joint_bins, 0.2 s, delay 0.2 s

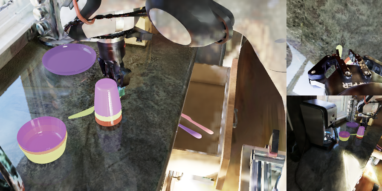R joints 24 34 -57 -115 36 124 -107, 496 -273 239, -9 6 -99, -80 59 11, 35. Camera 188 518 883, 22 -76 -62, -96 -28 0

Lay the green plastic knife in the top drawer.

127 128 130 128 128 129 128 101
